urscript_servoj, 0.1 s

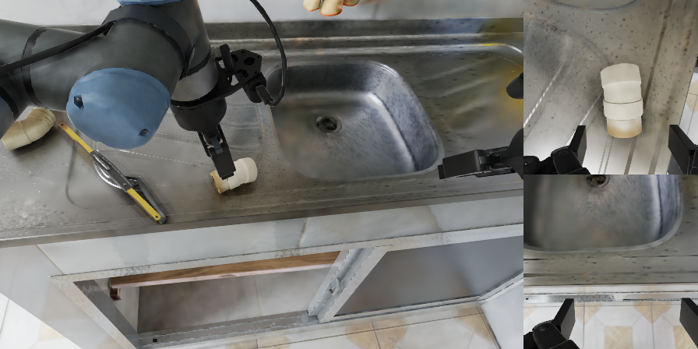R joints -72 -53 -113 -76 83 16, 371 -388 252, 48 2 -87, -1 -100 -3, 87. L joints -109 -97 -82 -85 80 55, 483 -21 190, 6 -20 -98, -97 -26 0, 71. Camera 90 1 663, 59 -15 -79, -15 -99 7
servoj([-1.2617, -0.9290, -1.9685, -1.3250, 1.4461, 0.2746]) # right
rq_move(0) # right
servoj([-1.8993, -1.6885, -1.4229, -1.4794, 1.3986, 0.9603]) # left
rq_move(47) # left

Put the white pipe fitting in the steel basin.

servoj([-1.9045, -1.6943, -1.4167, -1.4804, 1.4002, 0.9441]) # left
